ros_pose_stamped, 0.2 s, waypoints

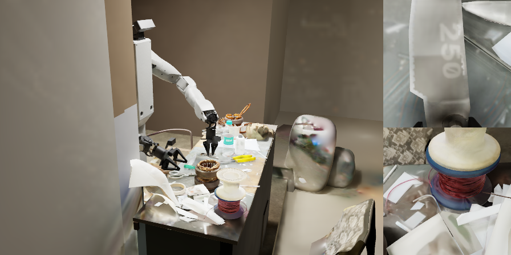R 444 -253 184, 93 -2 -37, -2 -100 -2, 89. L 474 139 79, 11 -37 -92, -78 -61 15, 28. Camera 1002 -1657 928, -32 88 -34, 94 34 0
right_pose: {position: {x: 0.4441, y: -0.2534, z: 0.1842}, orientation: {x: -0.826, y: 0.014, z: -0.563, w: 0.000}}
right_gripper: {position: 0.0894}
left_pose: {position: {x: 0.4739, y: 0.1387, z: 0.0793}, orientation: {x: 0.888, y: -0.415, z: 0.133, w: 0.147}}
left_gripper: {position: 0.0279}

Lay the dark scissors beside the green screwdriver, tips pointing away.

left_pose: {position: {x: 0.4530, y: 0.1393, z: 0.0762}, orientation: {x: 0.943, y: -0.286, z: 0.103, w: 0.136}}
left_gripper: {position: 0.0000}
